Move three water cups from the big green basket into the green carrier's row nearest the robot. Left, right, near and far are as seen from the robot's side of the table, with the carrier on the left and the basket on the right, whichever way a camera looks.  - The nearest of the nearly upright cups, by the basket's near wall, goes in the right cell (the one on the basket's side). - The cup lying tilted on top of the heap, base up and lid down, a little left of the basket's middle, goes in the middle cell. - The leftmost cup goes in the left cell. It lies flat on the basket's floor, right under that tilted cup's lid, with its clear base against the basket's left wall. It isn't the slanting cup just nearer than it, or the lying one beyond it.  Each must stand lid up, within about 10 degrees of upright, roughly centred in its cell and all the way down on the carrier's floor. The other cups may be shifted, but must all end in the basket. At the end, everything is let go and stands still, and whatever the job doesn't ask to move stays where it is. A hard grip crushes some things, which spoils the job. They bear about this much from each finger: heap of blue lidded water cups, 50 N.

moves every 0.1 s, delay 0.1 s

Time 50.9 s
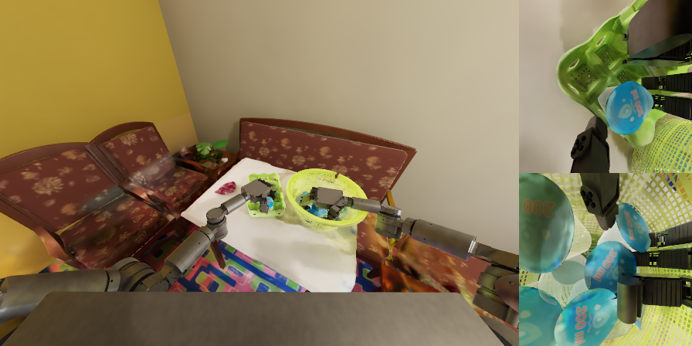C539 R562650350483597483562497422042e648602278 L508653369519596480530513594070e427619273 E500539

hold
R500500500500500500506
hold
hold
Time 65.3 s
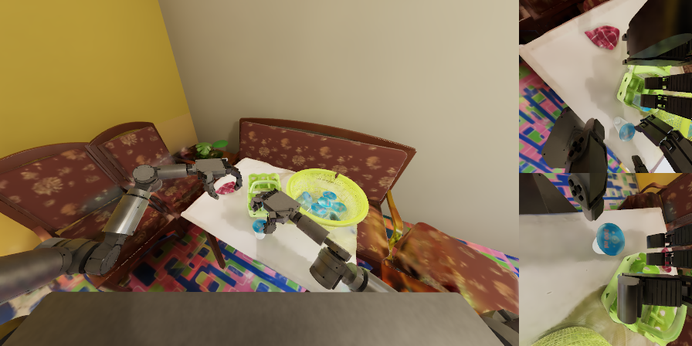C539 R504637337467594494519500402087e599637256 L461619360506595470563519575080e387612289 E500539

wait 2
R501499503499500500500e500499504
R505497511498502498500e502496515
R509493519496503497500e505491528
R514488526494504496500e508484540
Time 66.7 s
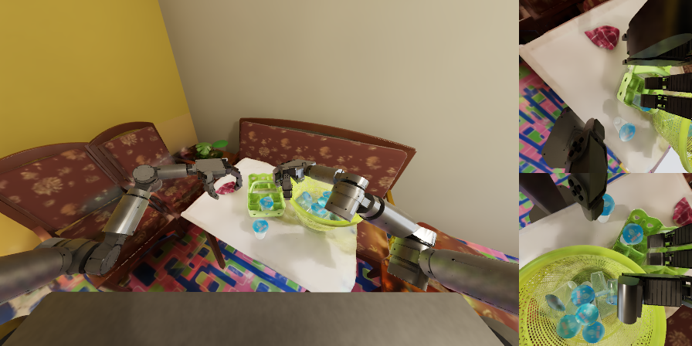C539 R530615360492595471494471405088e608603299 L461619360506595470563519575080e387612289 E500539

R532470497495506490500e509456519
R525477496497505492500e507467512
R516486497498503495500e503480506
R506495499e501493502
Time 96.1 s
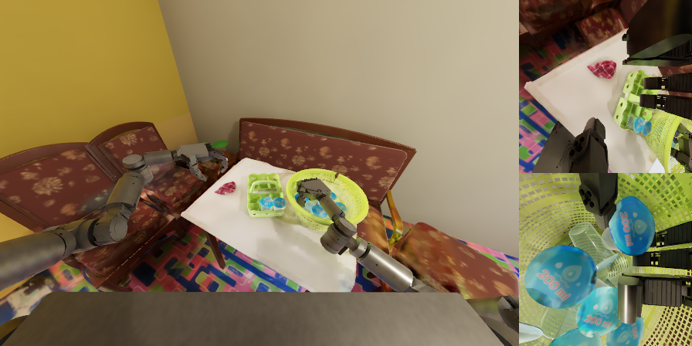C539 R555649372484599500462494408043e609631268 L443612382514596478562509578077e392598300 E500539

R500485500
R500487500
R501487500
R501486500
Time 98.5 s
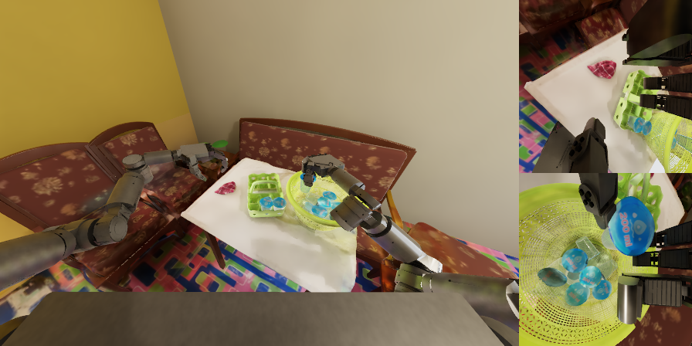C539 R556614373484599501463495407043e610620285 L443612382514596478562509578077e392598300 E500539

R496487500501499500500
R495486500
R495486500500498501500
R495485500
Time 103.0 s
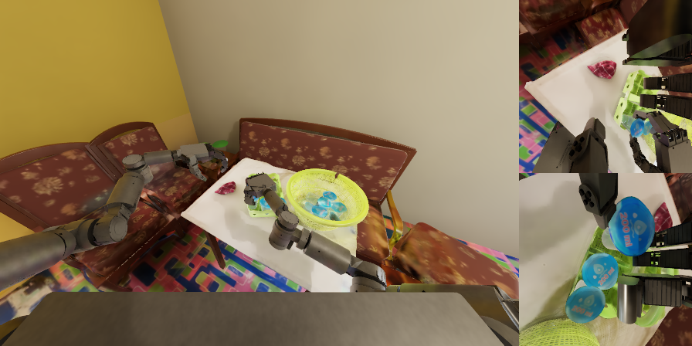C539 R492641368485599498487496401043e571621277 L442612382514596478562509578077e392598300 E500539

R500513500
R500514500500501499500
R500514500
R500514500
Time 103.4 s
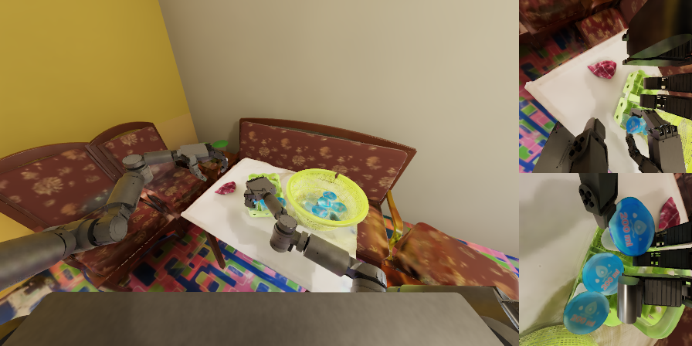C539 R493646368486599498486496401043e571621276 L442612382514596478562509578078e392598300 E500539

R500509500
R500507500
R500510499
R500507500500500500534
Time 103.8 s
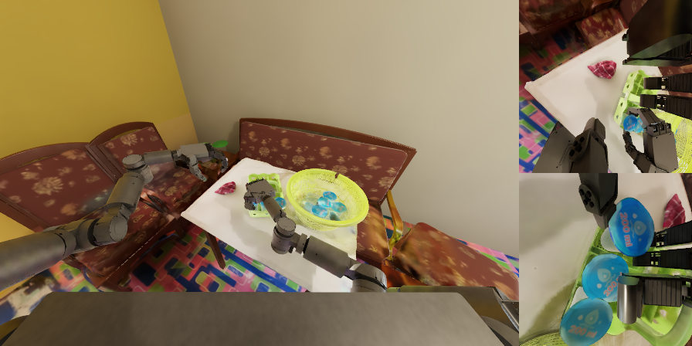C539 R492650368485599498486496401043e571622276 L442612382514596478562509578078e392598300 E500539

R500502500500500500534
R500500500500500500513
hold
hold
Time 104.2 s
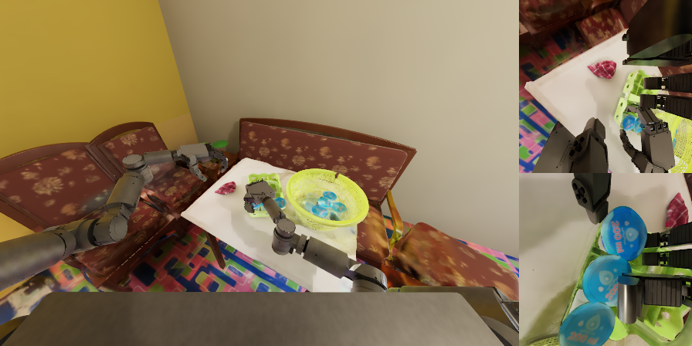C539 R492651368485599498486496401070e571622276 L442612382514596478562509578078e392598300 E500539

hold
R500494500
R500488500
R500489500
R500489500
R500488500
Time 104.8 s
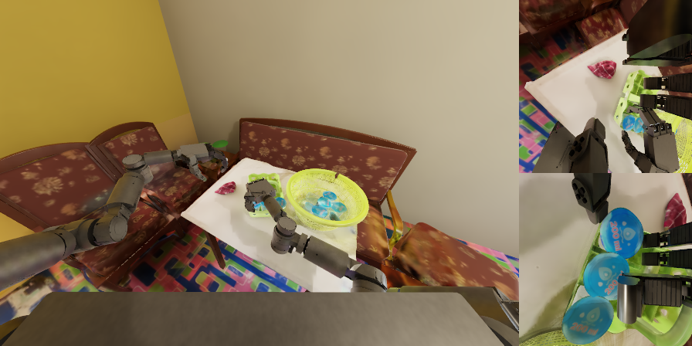C539 R493648368486599497486495401070e571622276 L442612382514596478562509578078e392598300 E500539

R499486500
R500490499
R500489499500500501506
R501488500500500500506
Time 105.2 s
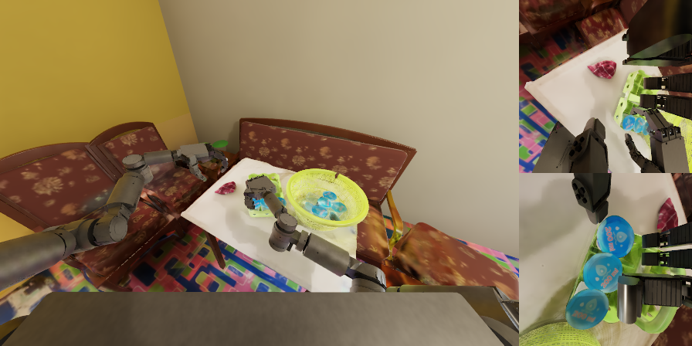C539 R493643368485599498486495401072e570621277 L442612382514596478562509578078e392598300 E500539

R502487500
R502486500
R501490500e496500498
R502490499e496500497
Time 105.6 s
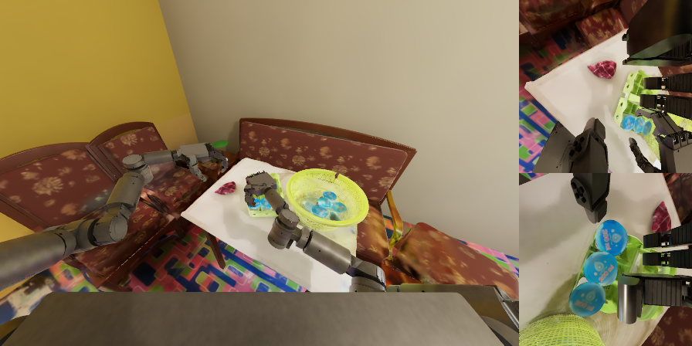C539 R493637368486599498486496401075e570620277 L442612382514596478562509578078e392598300 E500539

R503488498
R504487499
R505487499
R504488499
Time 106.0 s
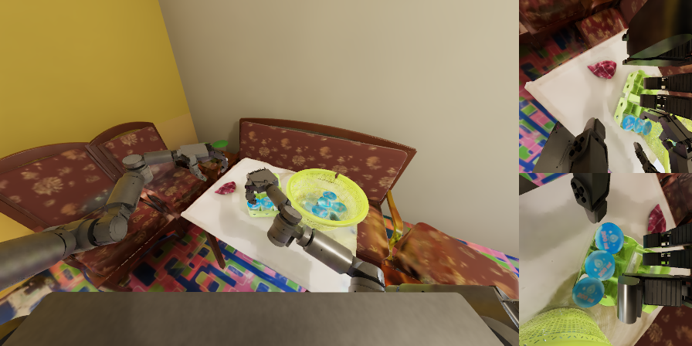C539 R494632368485599498486495401075e569620277 L442612382514596478562509578078e392598300 E500539

R505489499500500500505
R506488499500500500505
R506488499
R506488499
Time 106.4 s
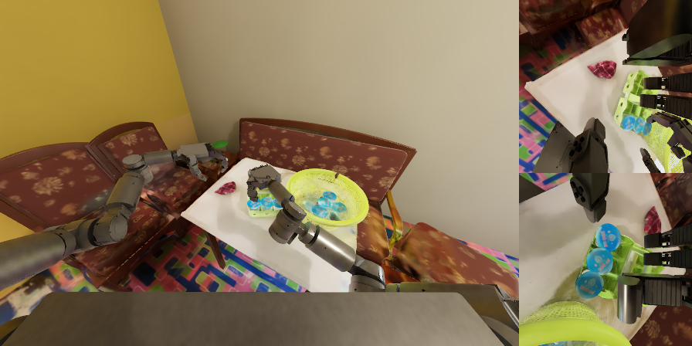C539 R497627367485599498486495401078e570620278 L442612382514596478562509578078e392598300 E500539

R507488499
R507488499e497500498
R506488499e497500498
R505488498
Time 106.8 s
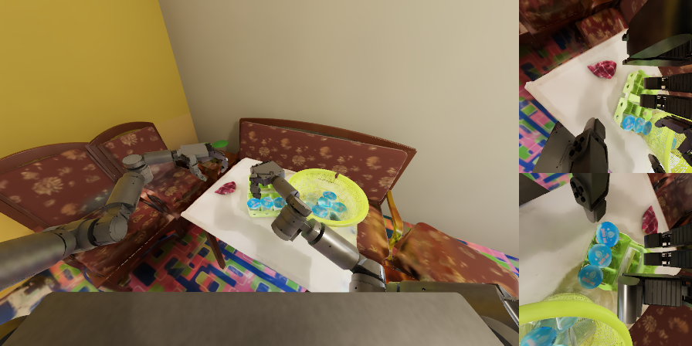C539 R500622367486599498486496401078e571619279 L442612382514596478562509578078e392598300 E500539

R506488498
R507488499
R504494500
hold
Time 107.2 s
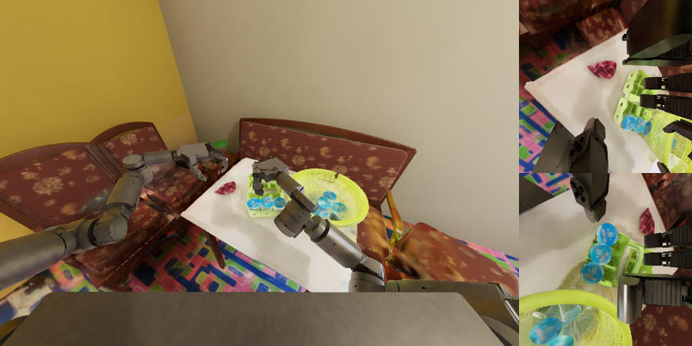C539 R502617367485599498486495401078e571619280 L442612382514596478562509578078e392598300 E500539

hold
hold
hold
hold
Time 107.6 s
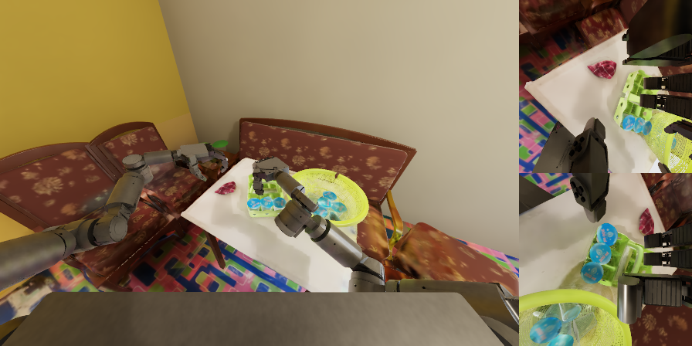C539 R502617367485599498486495401078e571619280 L442612382514596478562509578078e392598300 E500539

hold
hold
hold
hold
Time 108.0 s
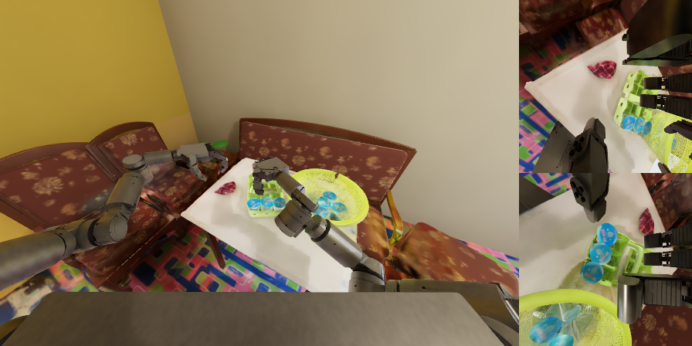C539 R502617367485599498486495401078e571619280 L442612382514596478562509578078e392598300 E500539

hold
hold
hold
hold
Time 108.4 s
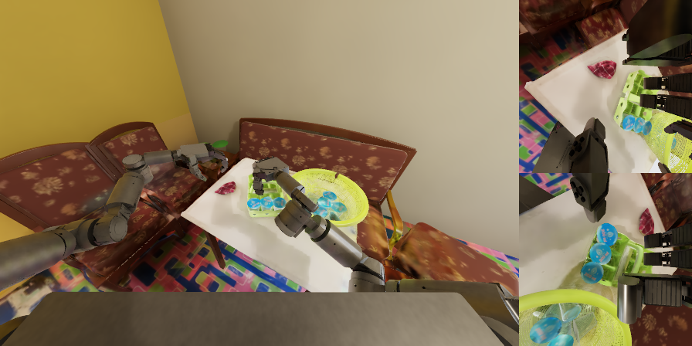C539 R502617367485599498486495401078e571619280 L442612382514596478562509578078e392598300 E500539

done
